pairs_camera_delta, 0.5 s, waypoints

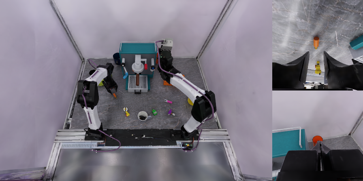R 187 -275 849, 19 -87 46, 98 15 -13, 0. L -185 9 1026, 2 51 86, 84 -47 26, 35. Camera 951, -1 -50 -87

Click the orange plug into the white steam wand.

L: position x=-1 y=+8 z=+14 rotation rx=-0.1 ry=+0.5 rz=+0.6 grip=+1
